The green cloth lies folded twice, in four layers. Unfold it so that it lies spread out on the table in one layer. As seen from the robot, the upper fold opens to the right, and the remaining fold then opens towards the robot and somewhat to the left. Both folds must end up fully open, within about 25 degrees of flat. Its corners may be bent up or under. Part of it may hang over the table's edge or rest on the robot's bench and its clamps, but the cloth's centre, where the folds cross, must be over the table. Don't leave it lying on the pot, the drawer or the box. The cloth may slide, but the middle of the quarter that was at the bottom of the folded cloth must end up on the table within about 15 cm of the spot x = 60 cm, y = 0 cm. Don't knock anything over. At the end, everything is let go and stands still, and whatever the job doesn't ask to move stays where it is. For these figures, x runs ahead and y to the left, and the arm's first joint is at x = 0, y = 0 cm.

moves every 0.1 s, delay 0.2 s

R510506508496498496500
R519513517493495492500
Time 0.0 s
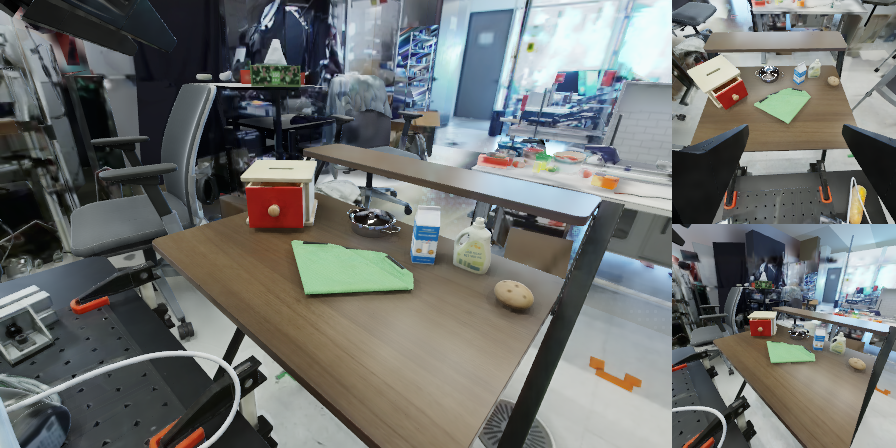C525 R461496329556564553570498428086

R529523526488492488500
R534529531485490486500
R534534532483489484500
R532537531483489484500
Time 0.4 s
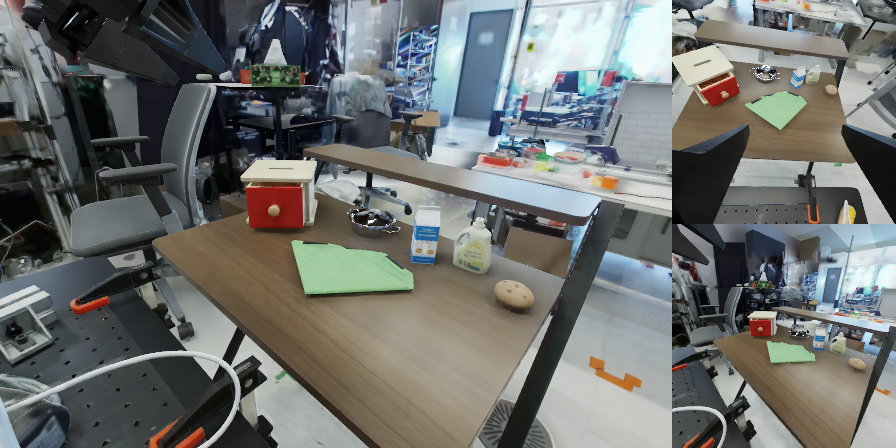C525 R473506339560563549575475439086

R529541529483490485500
R527542529483490485500
R524546526482490485500
R521548525481489485500
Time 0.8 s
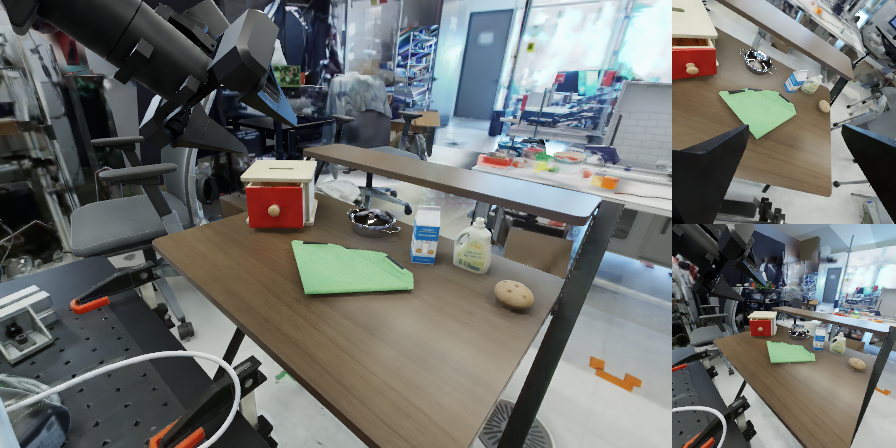C525 R483521349565562544576450457086

R518551522481490485500
R515552520480490485500
R511554516480490486500
R509555513480490486500
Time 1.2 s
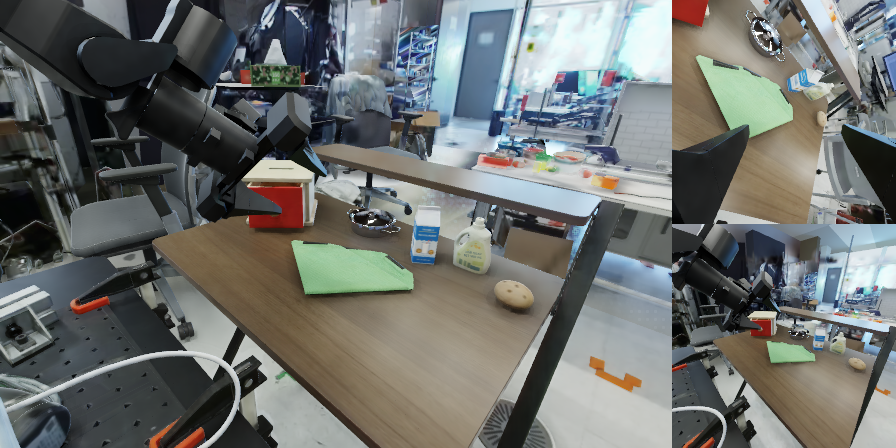C525 R491545359572559537566426489086

R505547509482491488500
R503538505485493490500
R501519503492496495500
R500506501
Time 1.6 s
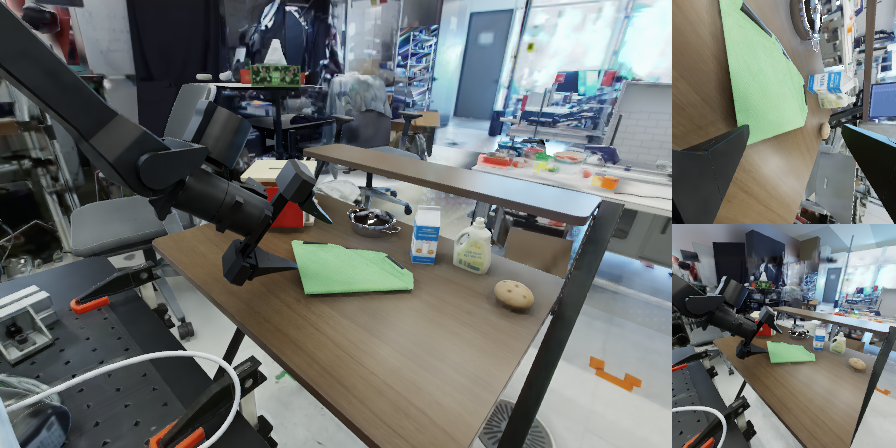C525 R493562361576556533555418513086

R500498501
R500498501
R500498501
R500498501
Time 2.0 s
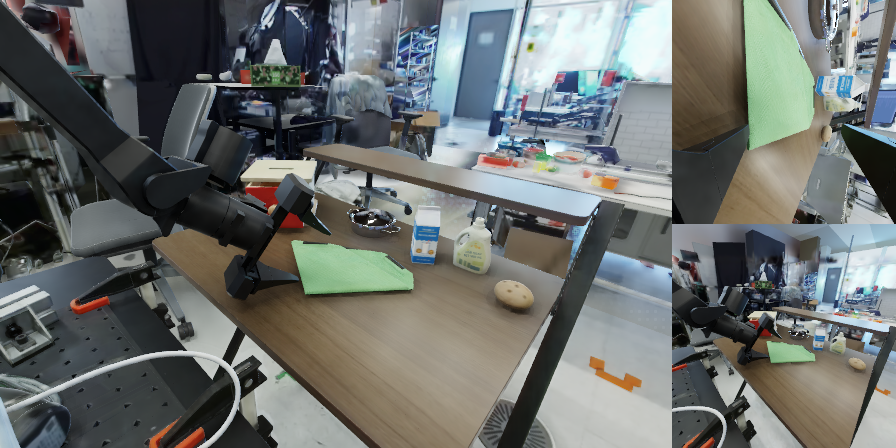C525 R493564361576556533554417516086

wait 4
R499502501
R500504500
R500505501
R501505500
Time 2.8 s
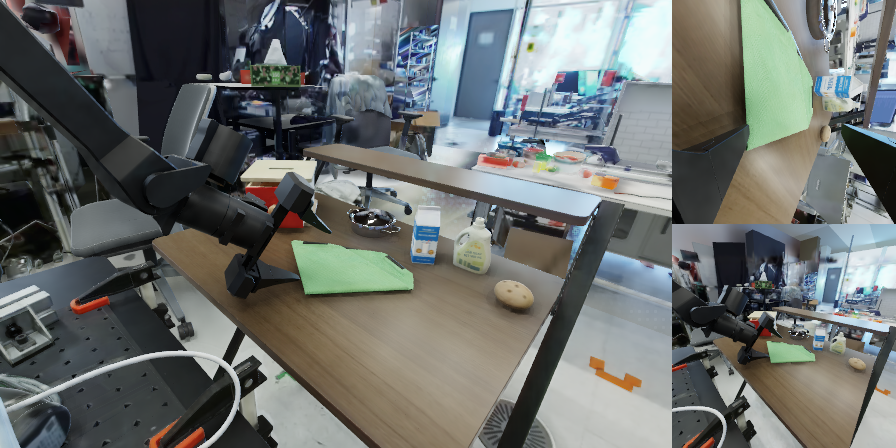C525 R493564362576556533554417516086

R500505500
R501504500
R500504500
R500503500
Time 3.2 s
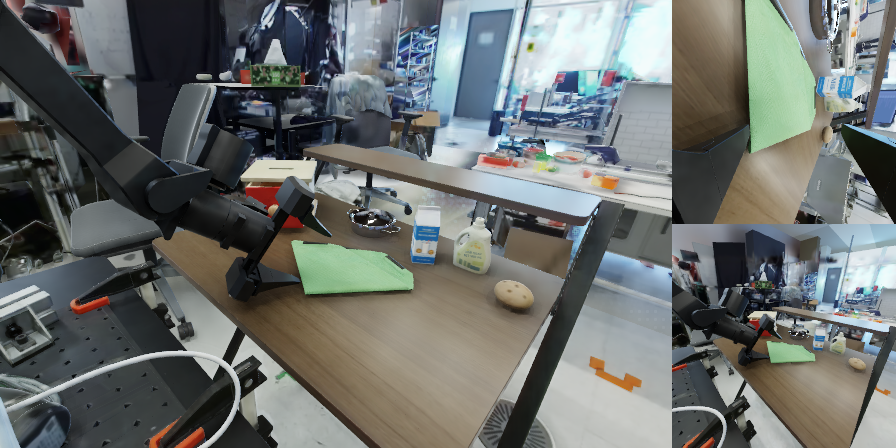C525 R493565362576556533554417516086

R500504500
R500505499
R499506500
R499506499
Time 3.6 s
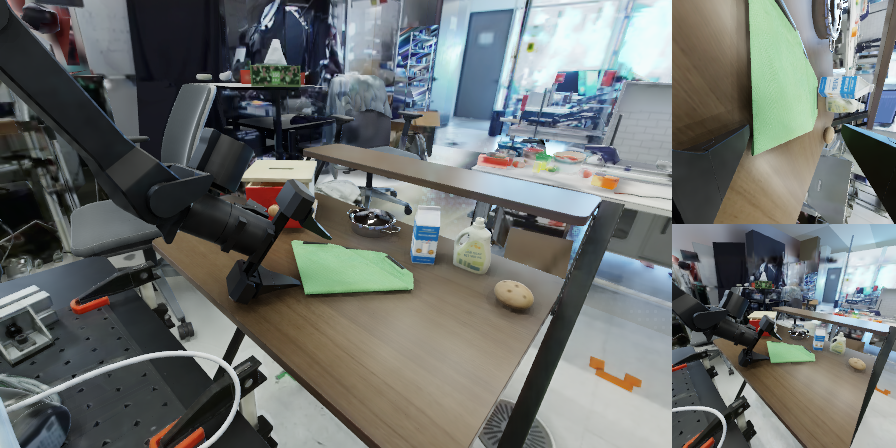C525 R493567362576556533554417516086

R499506500
R500506499
R500508499
R500500500
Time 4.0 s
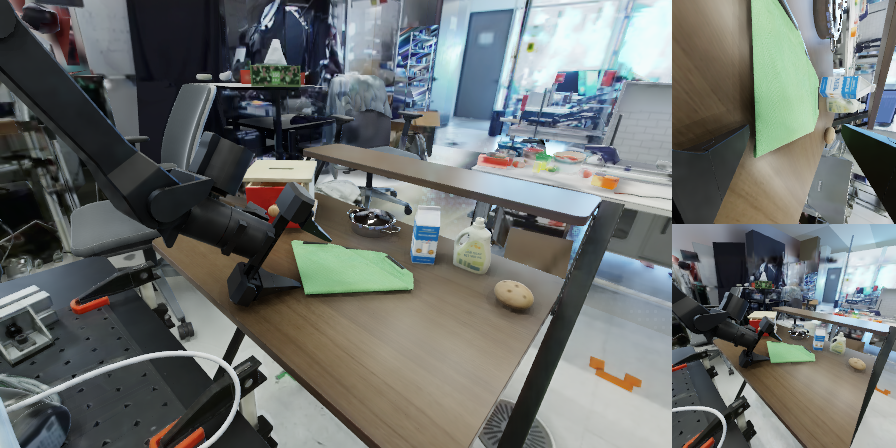C525 R493567362577555533553416515086

R500500500500500500500
R500500499
hold
hold
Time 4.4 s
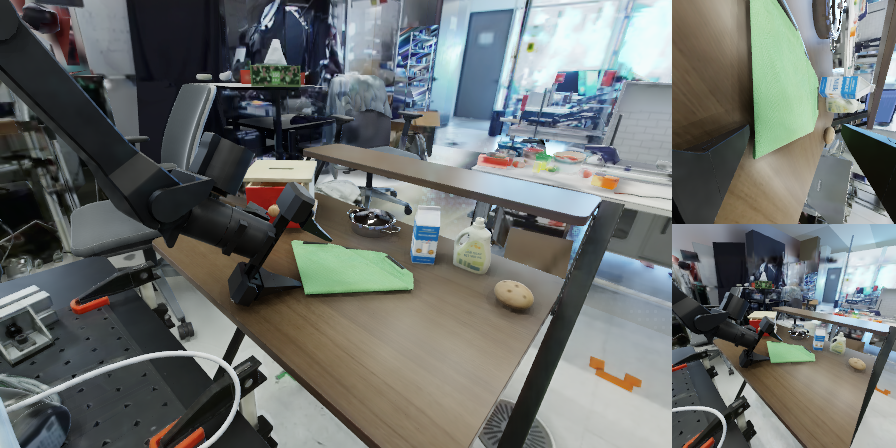C525 R493567362577554533553416515086

R499502499
R502501499
R505500499498501501500
R510498498496500500500
R513499497495499499500
R515499496495499497500
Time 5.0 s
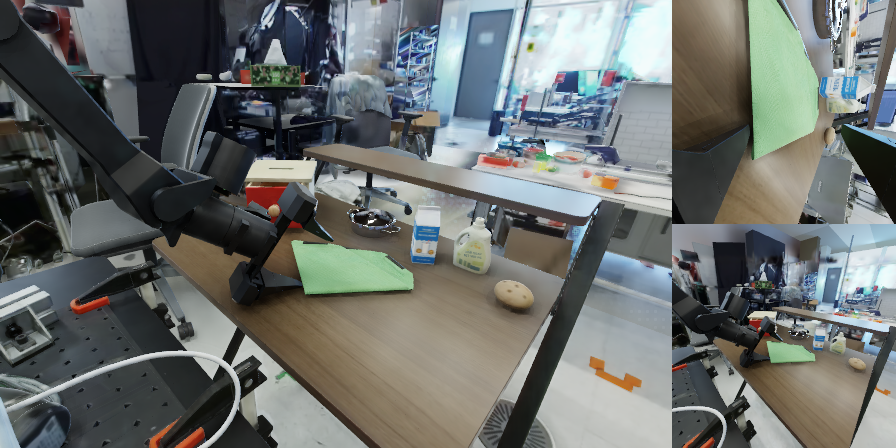C525 R495567362576556532554417516086

R515501496497495498500
R514500497499491499500
R511499497500492500500
R499499500500496500500
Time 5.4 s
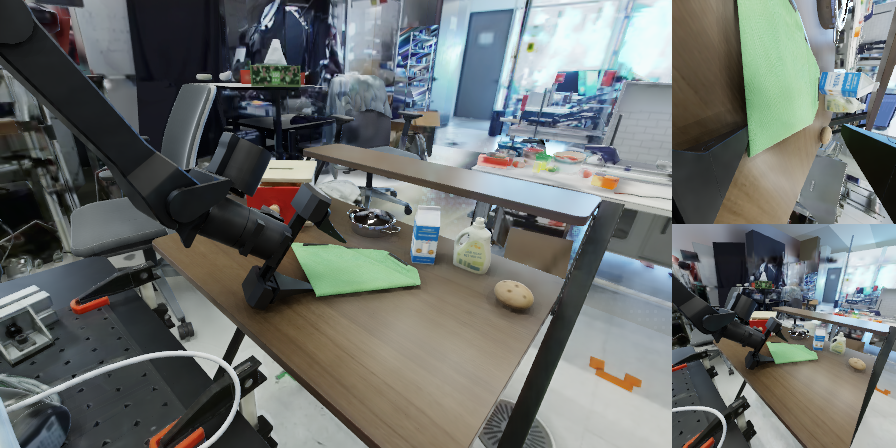C525 R501567360575556535551417523086

R490499502
R488499505
R489500509
R489499511
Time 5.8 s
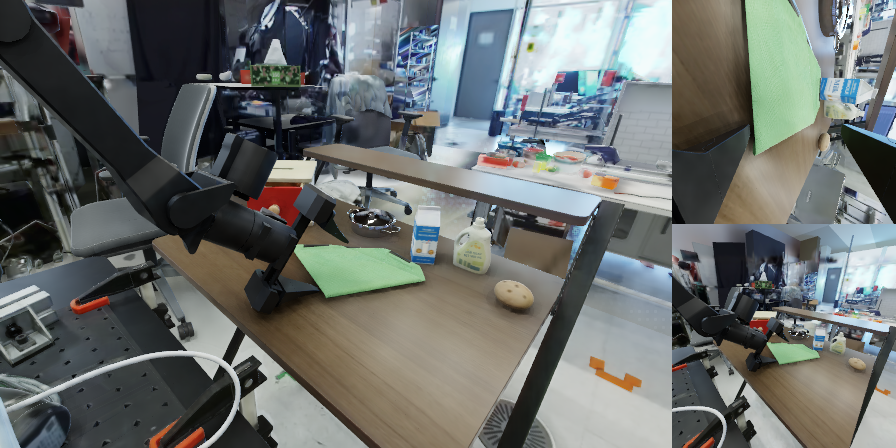C525 R499567361574556537550417526086

R490498511
R490498510
R492498508
R493499509
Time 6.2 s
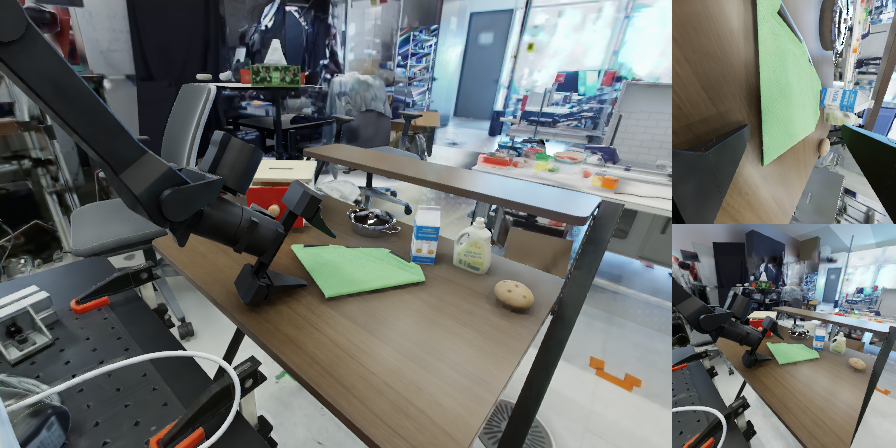C525 R494567365574556537550417526086

R494500511
R494499511
R495498511
R495498510
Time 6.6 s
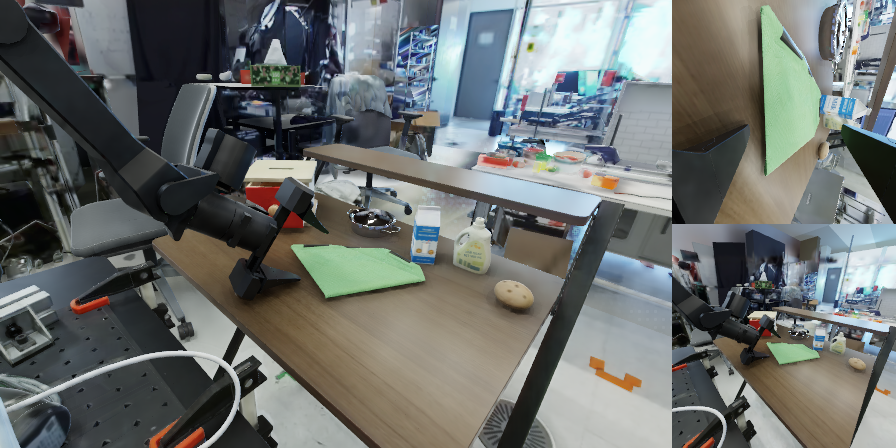C525 R491567369574556538550417526086

R495499509501499500500
R496499508
R497499508
R498499506
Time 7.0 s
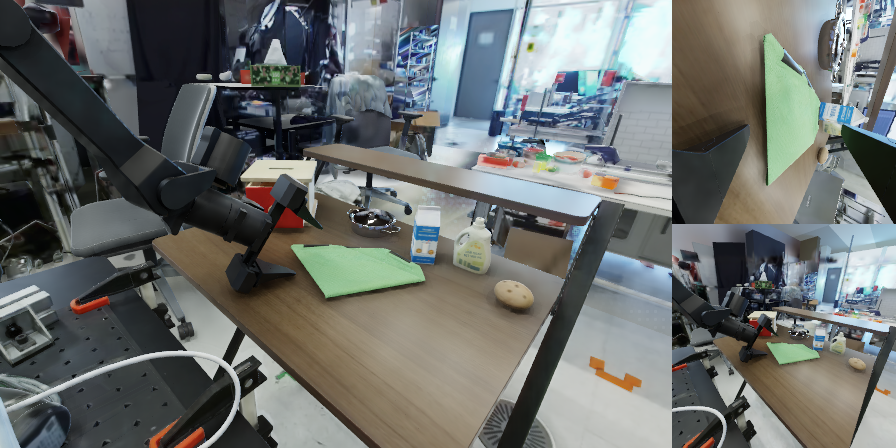C525 R489567372574556538550417526086

R498499506
R499499505
R499499505500499500500
R499498505
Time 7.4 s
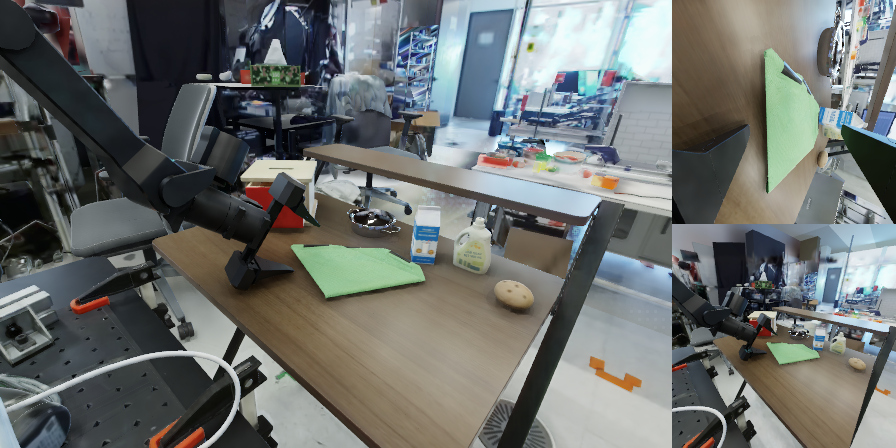C525 R488567375574556539549417526086

R499499504
R499499504501500501500
R498498505
R499498505
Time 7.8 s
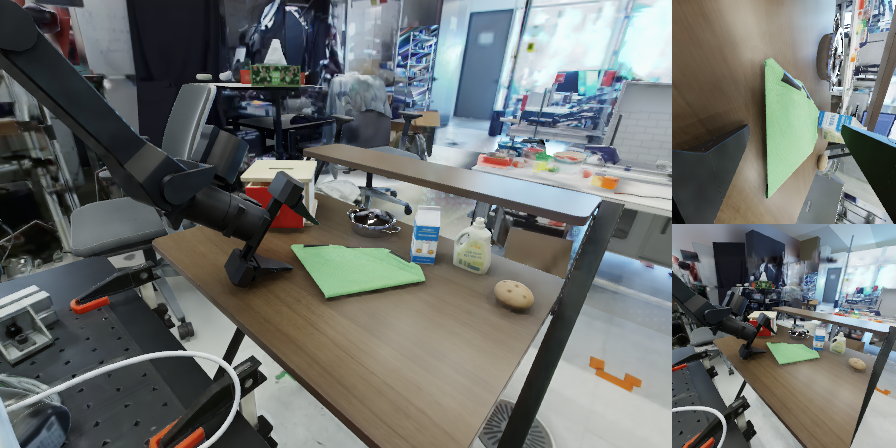C525 R488567377573556539550417526086

R499499505
R499499505
R499499505501499500500
R499498505
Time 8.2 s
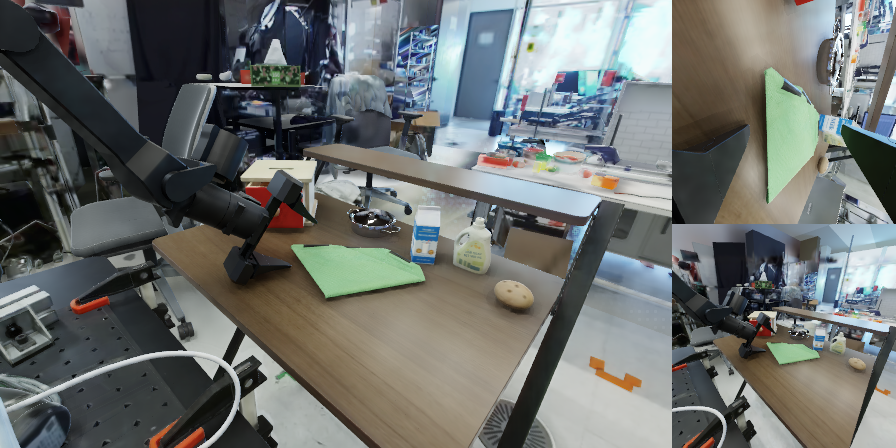C525 R487567378572556540550417526086

R498499505
R499499503
hold
hold
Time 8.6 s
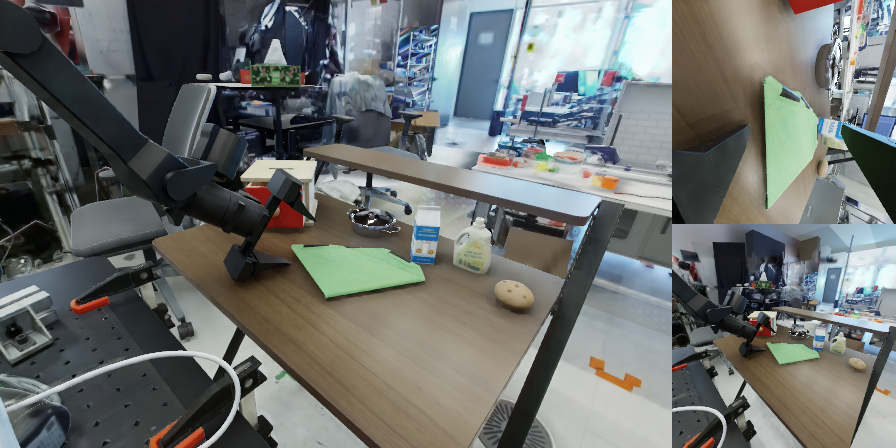C525 R486567380572556541550417526086

hold
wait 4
R501499502
R502500503
R502499504
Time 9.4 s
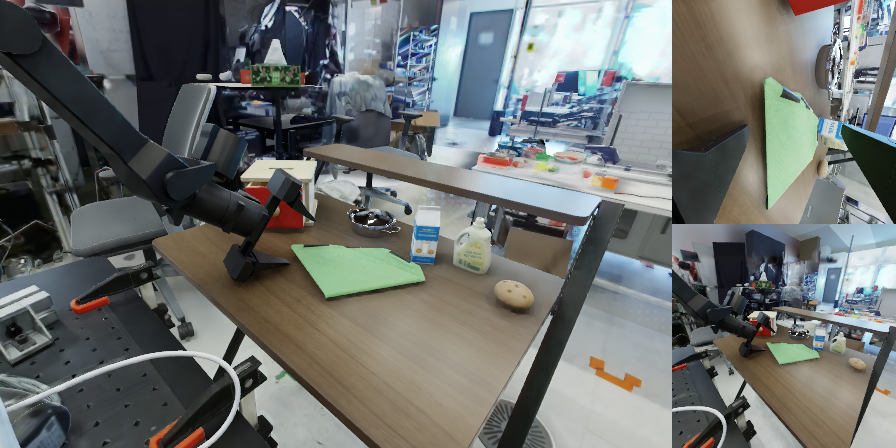C525 R487567380572556541550417525086

R502499504
R503500505
R503500504
R501501502
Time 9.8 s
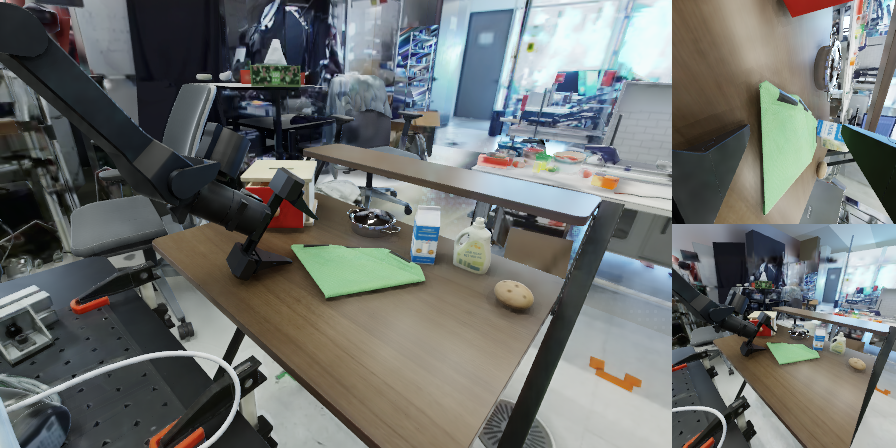C525 R488567382572556541550417525086

R500504500
R500504500
R500503500
R500504500
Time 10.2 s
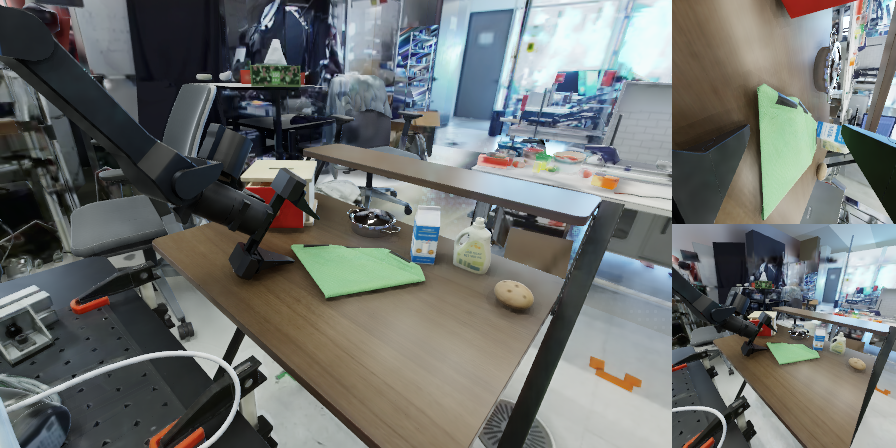C525 R488567382572556541550417525086

R500500500
R500500500
R500502499
hold
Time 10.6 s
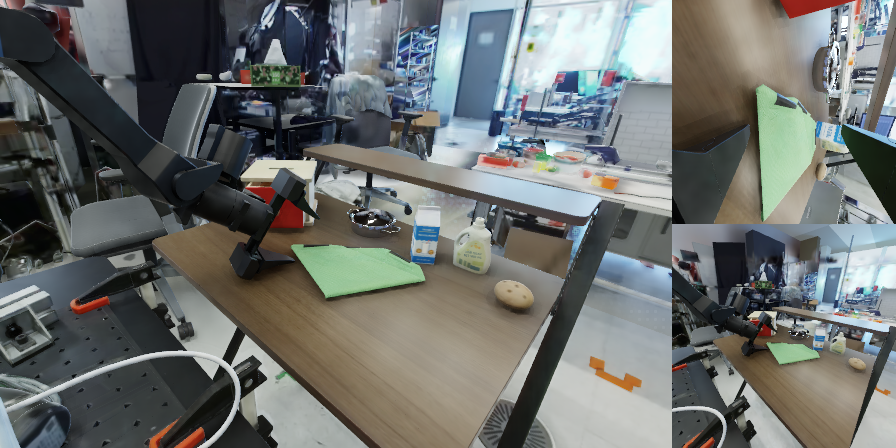C525 R488567382573555541549417525086

R499503499
R500501499
R500500498
R504500501
R507501503499501500500
R509501504
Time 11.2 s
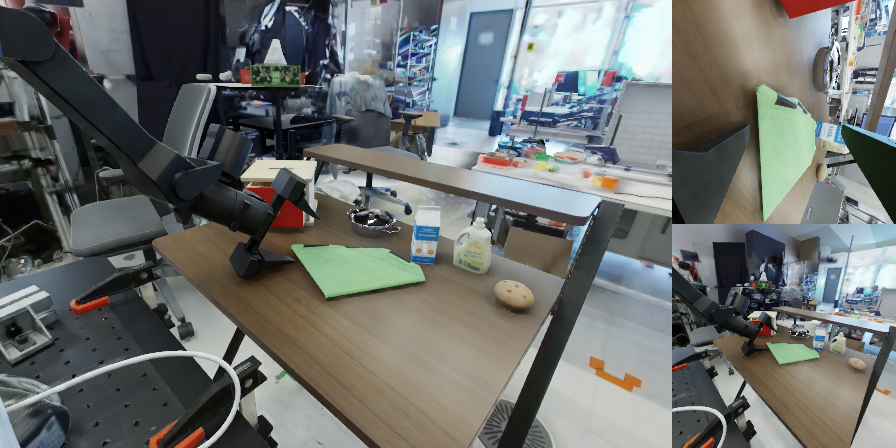C525 R489567382572556541550417525085

R509500504
R509493498507503498500
R508485493515505496500
R506481490519505495500
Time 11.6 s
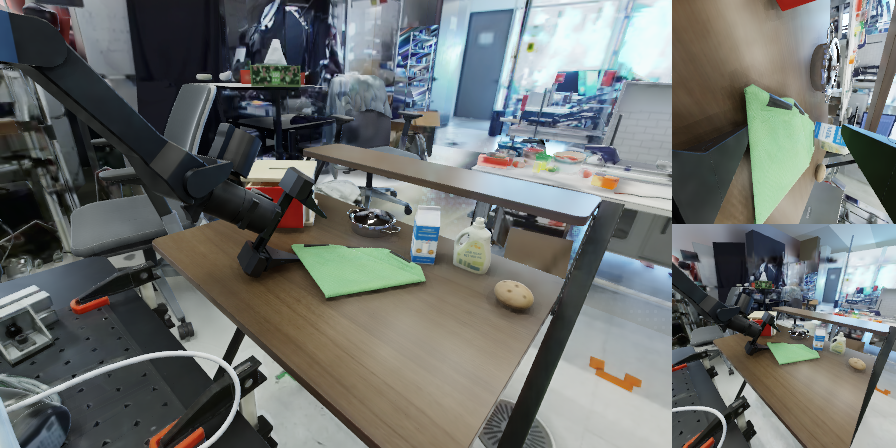C525 R492567383573555541550416523086

R505481490519505494500
R503482489519504494500
R501484489519503494500
R501485488519503494500
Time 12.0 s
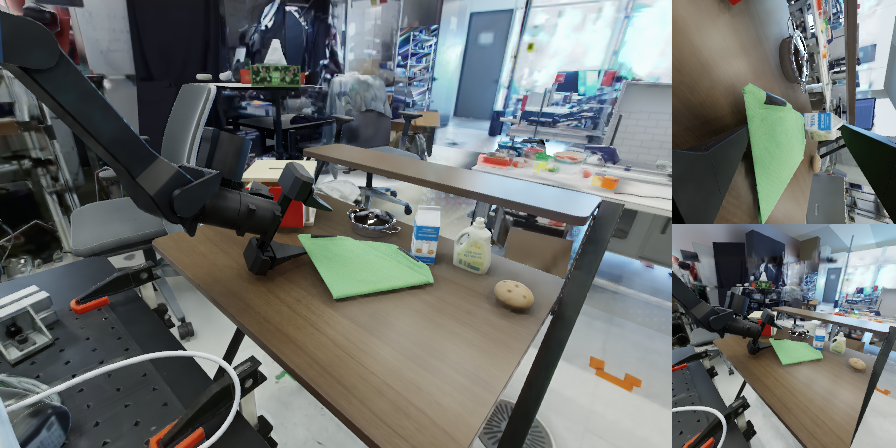C525 R494560379580537547543410496086

R502485489519503493500
R502487489519503493500
R501488489519502493500
R502488489519502492500
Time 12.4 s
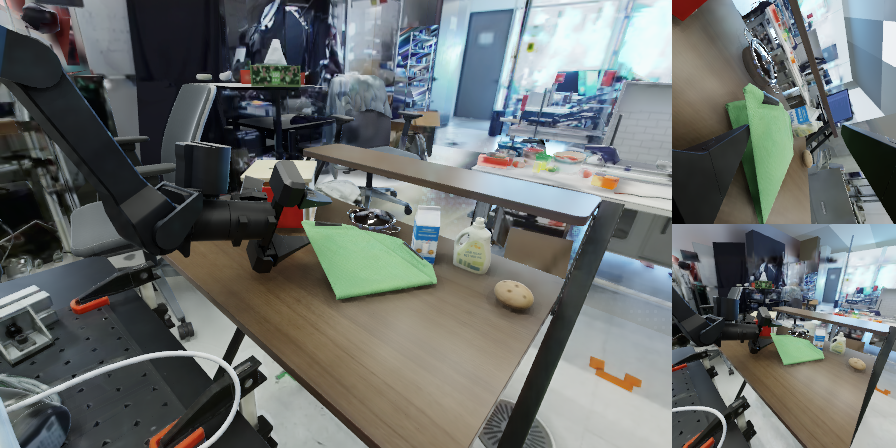C525 R495553375585513551533411467086

R502489489519501492500
R504488488519501495500
R505487487519501499500
R508487486519501504496
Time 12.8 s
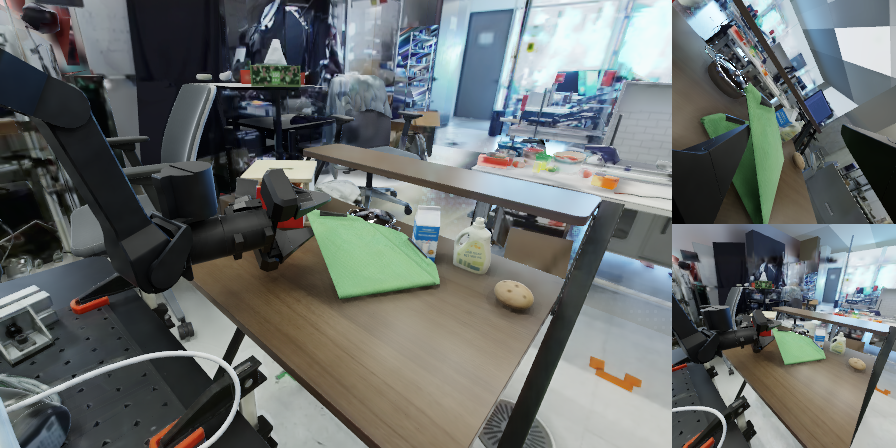C525 R497549370587492549524421444086

R509488486518501507500
R509490488516501510486
R508491490514500510493
R506494493510500508495
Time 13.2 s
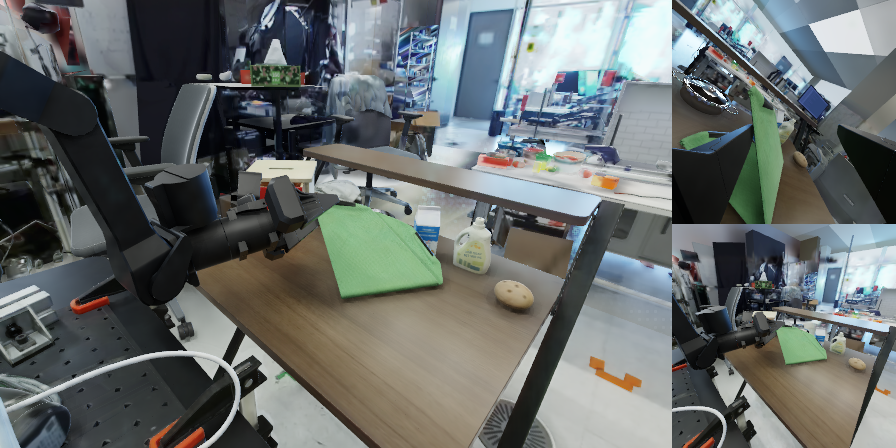C525 R500545365588489545529437428076

R506497492508501509496
R505495492508501511490
R505495492507501511500
R505497493505501511494
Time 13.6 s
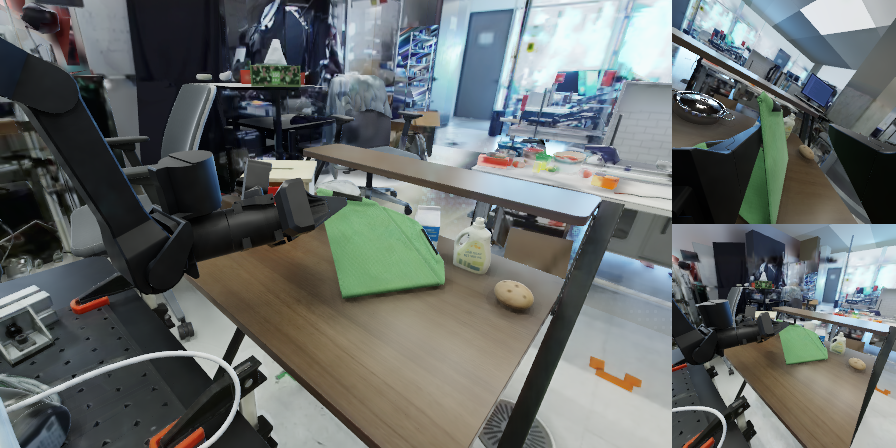C525 R502543363590496543536451421062

R504497493504501511491
R503497494504501511500
R502499495503501508500
R502499497502501507493
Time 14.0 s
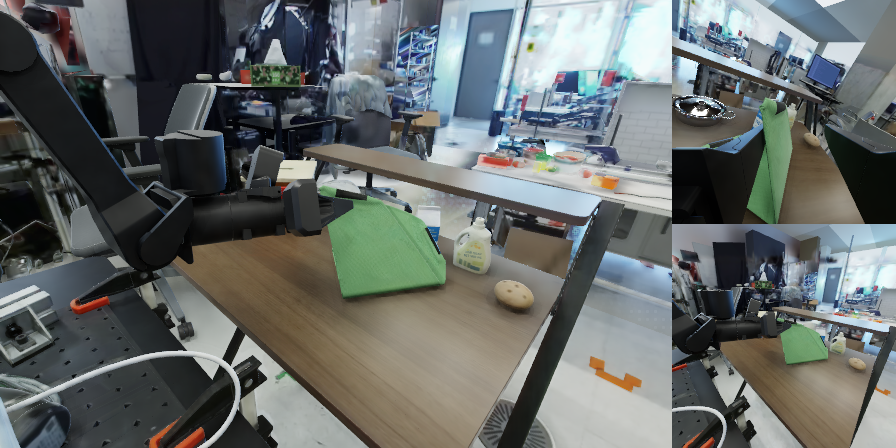C525 R504542359591508541541464416056

R502499496502502508493
R502497496502502509500
R502498496502502509500
R502497497502501505500
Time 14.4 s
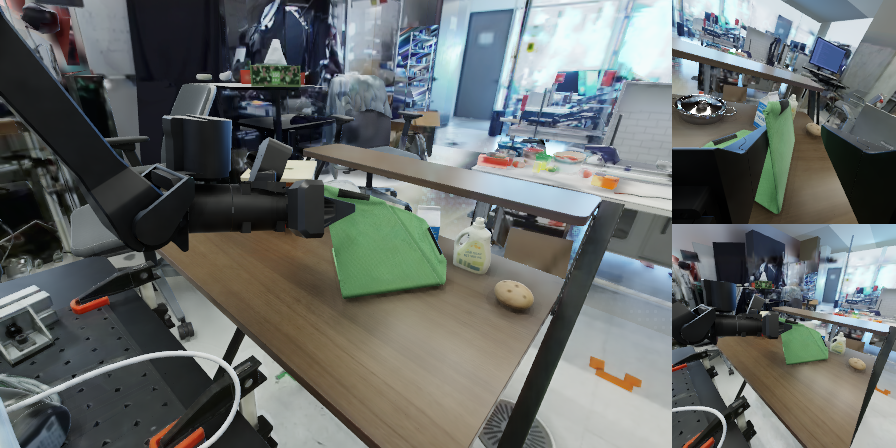C525 R504542358590517539543470415049

R501499497502502505495
R502499496502502507495
R501498496502502508500
R501498496502503509500
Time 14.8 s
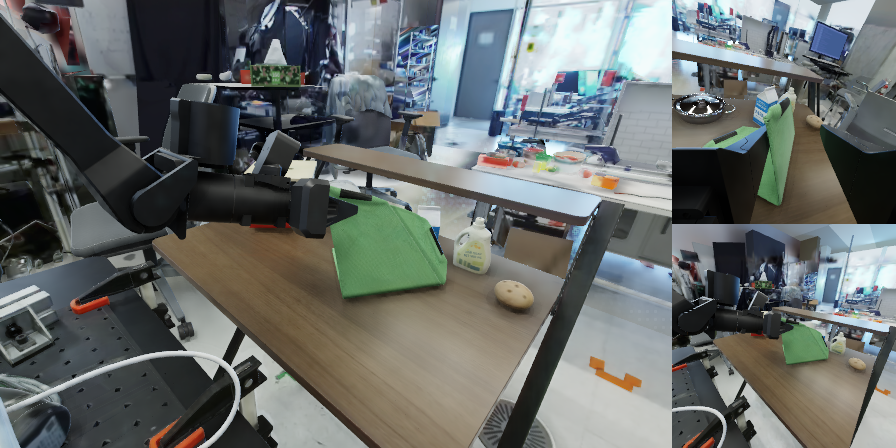C525 R505542356590525537542476413043

R501498497501502507500
R501498497502502506495
R501499497502503507495
R501498496502504508500
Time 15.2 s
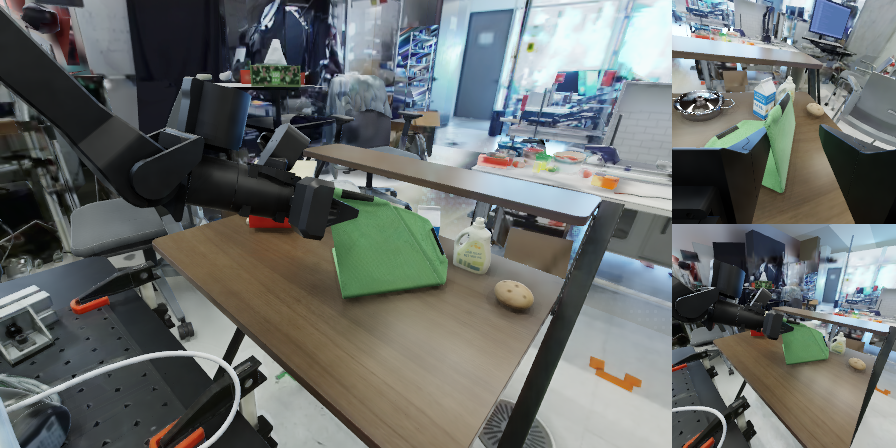C525 R505541354588533534541482411039

R501499496503504509500
R501499497502503506500
hold
hold
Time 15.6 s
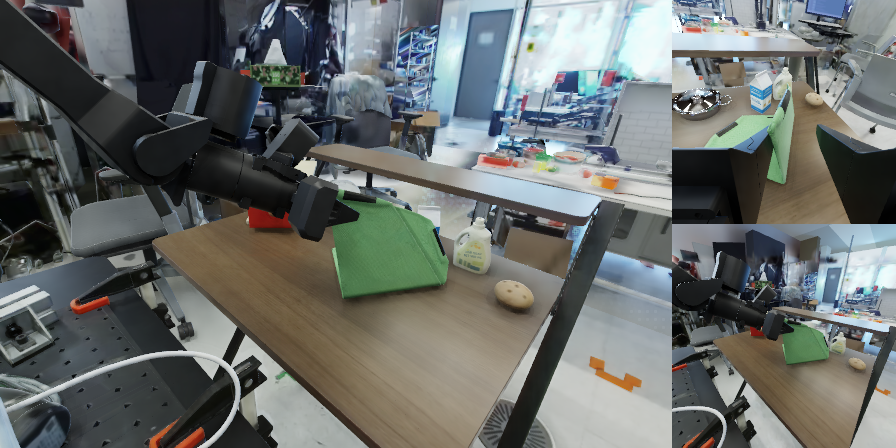C525 R506542353586541531538488408039

R500498501
hold
hold
hold
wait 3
